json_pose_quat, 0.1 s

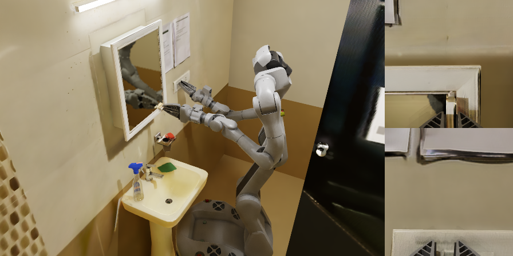R 489 -432 450, 86 -32 40, -35 -94 0, 17. L 522 -55 486, 94 -35 0, 0 1 -100, 10. Camera 142 1563 1474, 11 -82 -56, -99 -14 0
{"right": {"position": [0.489, -0.432, 0.450], "rotation": [0.150, 0.540, -0.098, 0.823], "gripper": 0.017}, "left": {"position": [0.522, -0.055, 0.486], "rotation": [0.406, -0.401, 0.582, -0.579], "gripper": 0.010}}

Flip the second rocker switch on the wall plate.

{"right": {"position": [0.493, -0.433, 0.450], "rotation": [0.156, 0.539, -0.101, 0.822], "gripper": 0.018}, "left": {"gripper": 0.003}}
